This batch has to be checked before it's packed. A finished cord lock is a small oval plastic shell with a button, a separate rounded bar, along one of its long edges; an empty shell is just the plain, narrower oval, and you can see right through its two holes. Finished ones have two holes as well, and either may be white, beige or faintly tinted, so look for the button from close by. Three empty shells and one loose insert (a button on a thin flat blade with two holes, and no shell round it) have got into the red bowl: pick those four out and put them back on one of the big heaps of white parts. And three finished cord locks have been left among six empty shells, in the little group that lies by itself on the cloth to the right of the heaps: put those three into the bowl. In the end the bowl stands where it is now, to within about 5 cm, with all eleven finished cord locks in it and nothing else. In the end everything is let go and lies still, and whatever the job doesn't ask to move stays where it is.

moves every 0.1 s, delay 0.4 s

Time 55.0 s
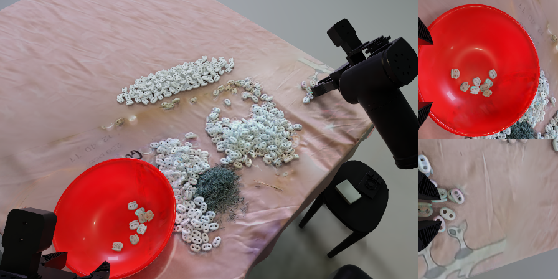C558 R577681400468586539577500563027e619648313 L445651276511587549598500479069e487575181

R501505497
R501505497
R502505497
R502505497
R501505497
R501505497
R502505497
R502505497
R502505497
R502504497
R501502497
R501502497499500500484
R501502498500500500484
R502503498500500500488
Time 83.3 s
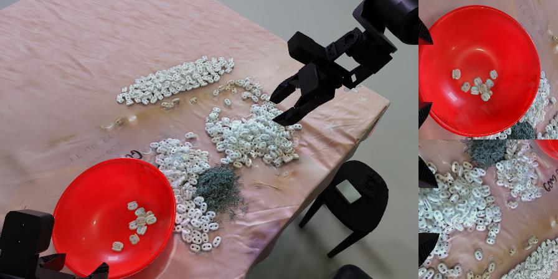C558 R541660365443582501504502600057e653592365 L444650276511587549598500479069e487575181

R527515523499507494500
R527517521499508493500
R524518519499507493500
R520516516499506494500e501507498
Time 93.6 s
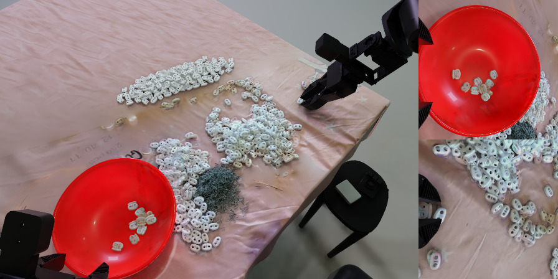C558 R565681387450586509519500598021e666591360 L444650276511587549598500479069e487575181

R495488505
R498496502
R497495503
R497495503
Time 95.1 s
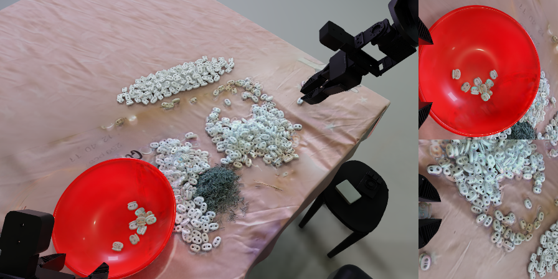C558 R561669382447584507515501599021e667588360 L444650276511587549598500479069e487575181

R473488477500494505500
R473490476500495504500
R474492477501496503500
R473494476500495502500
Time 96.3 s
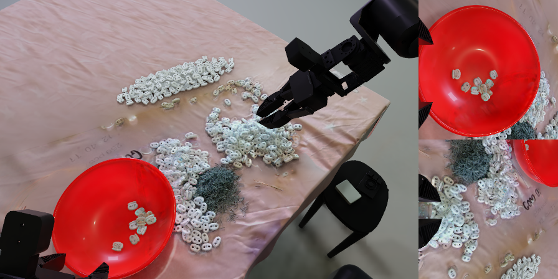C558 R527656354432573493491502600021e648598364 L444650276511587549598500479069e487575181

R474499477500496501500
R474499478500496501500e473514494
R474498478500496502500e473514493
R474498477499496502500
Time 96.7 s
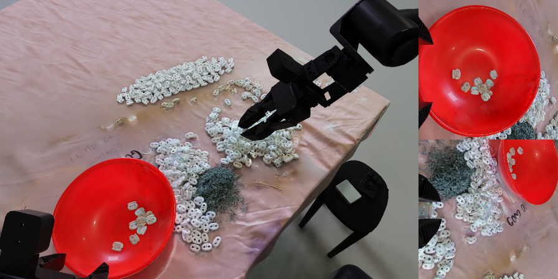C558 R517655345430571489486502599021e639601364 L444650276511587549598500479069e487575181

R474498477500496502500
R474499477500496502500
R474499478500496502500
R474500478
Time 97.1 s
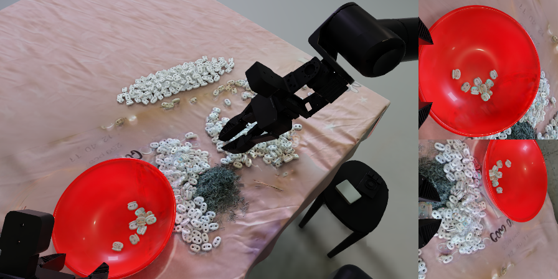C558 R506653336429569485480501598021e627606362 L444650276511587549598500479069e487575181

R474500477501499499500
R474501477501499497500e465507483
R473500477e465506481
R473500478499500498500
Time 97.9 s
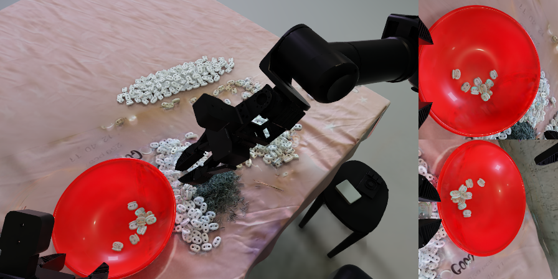C558 R482651316430568481474501597021e601609351 L444650276511587549598500479069e487575181

R476523490
R481527494
R485525495
R489521497
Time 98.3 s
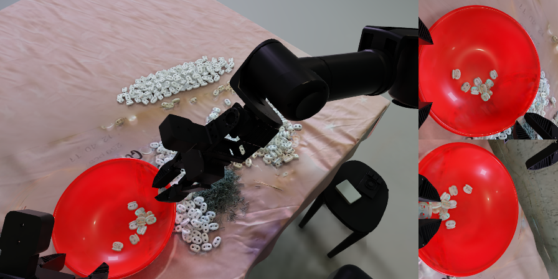C558 R472654309431570481474501596021e590608345 L444650276511587549598500479069e487575181

R495514498
R496512498
R495512498
R496513497
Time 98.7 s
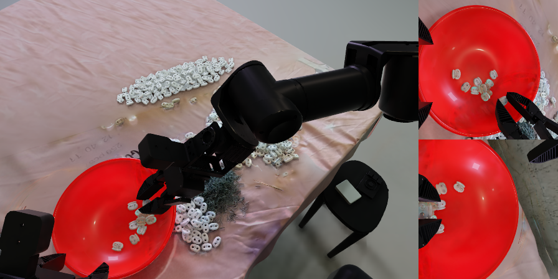C558 R463663306431570481474501596021e584608338 L444650276511587549598500479069e487575181

R496511498
R497509498e496496498
R498508498e496495499
R497507501
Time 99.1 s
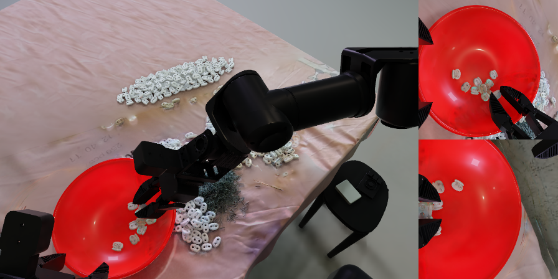C558 R461666305431570481474501597021e582609335 L444650276511587549598500479069e487575181

R497507499
R497506500
R499504503502500500514
R500503503502500500509
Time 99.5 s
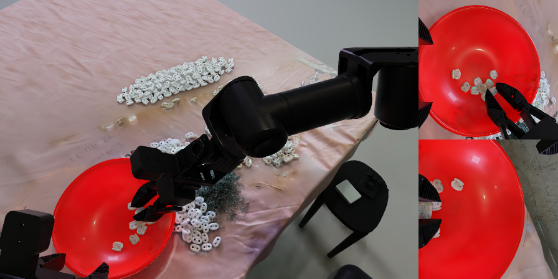C558 R460669304432570481474501597021e580607334 L444650276511587549598500479069e487575181

R500502500501500500506
hold
hold
hold
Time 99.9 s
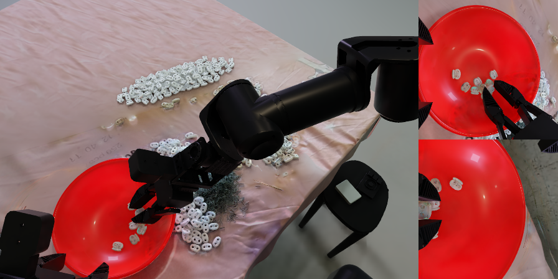C558 R459670304431570481474501597029e579603335 L444650276511587549598500479069e487575181

hold
R509489502
R517478505
R519471506
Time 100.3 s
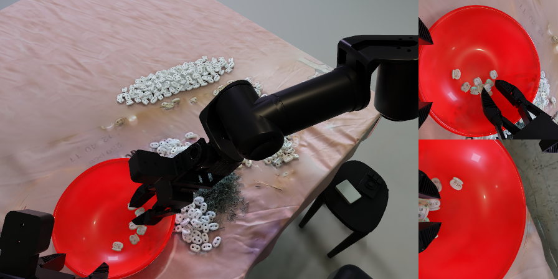C558 R459670304431570481474500597030e579603336 L444650276511587549598500479069e487575181

R519470504
R520471503
R521472505
R525477505
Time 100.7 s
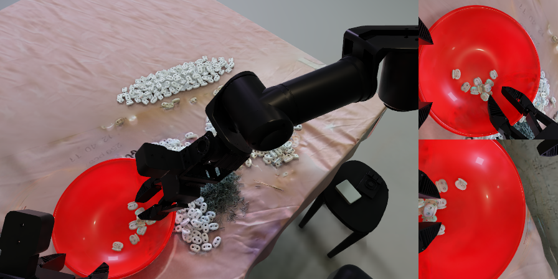C558 R464665306432571482475500597030e582601340 L444650276511587549598500479069e487575181

R527480506499500502500
R527486506
R525492504499499502500
R521495502
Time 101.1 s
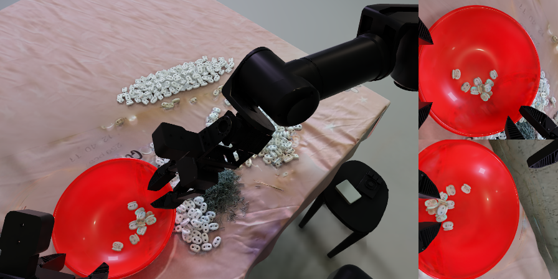C558 R472654308431571482474500597030e589598348 L444650276511587549598500479069e487575181

R512497500
R509497499e509507503
R511498501499500501500e511508503
R511499502
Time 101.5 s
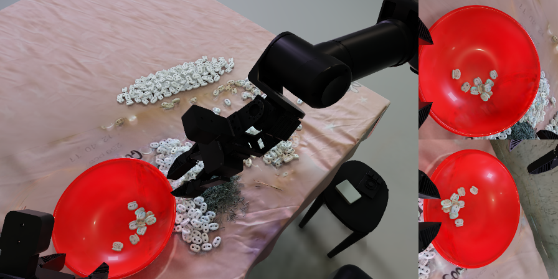C558 R483649312429568482474500597030e599598355 L444650276511587549598500479069e487575181

R509499501
R507498500
R507498500
R507499500
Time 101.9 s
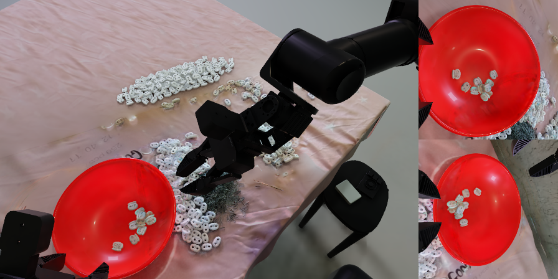C558 R486648312429568481474500597030e603600357 L444650276511587549598500479069e487575181

R507500500
R506500501499500501500
R504500500
R502501499
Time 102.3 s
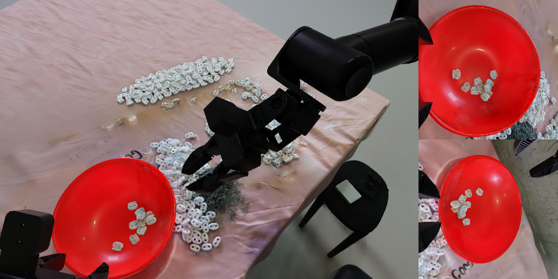C558 R489647313428567481474500597030e606600358 L444650276511587549598500479069e487575181

R501500498
hold
hold
hold
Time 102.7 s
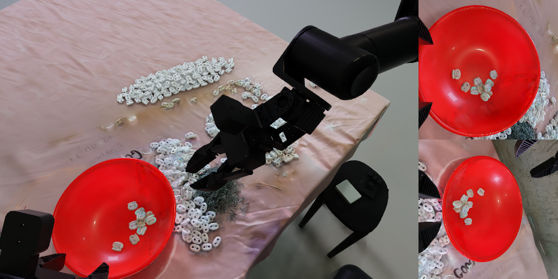C558 R491647313428566481474500597030e608600359 L444650276511587549598500479069e487575181

hold
hold
hold
hold
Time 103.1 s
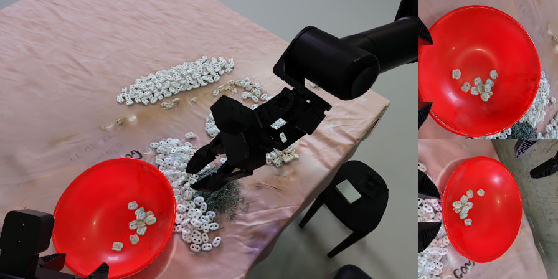C558 R491647313428566481474500597030e608600359 L444650276511587549598500479069e487575181

hold
hold
hold
hold
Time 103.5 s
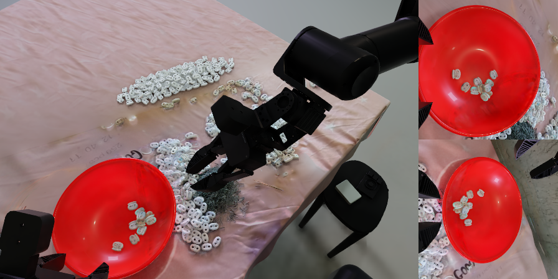C558 R491647313428566480474500597030e608600359 L444650276511587549598500479069e487575181

hold
hold
hold
hold
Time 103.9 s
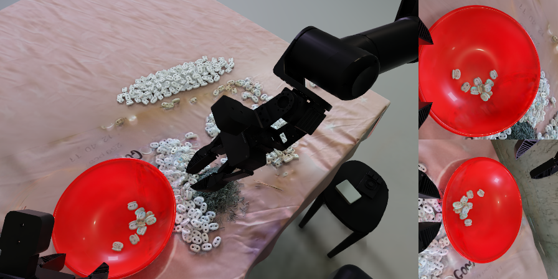C558 R491647313428566480474500597030e608600359 L444650276511587549598500479069e487575181

done
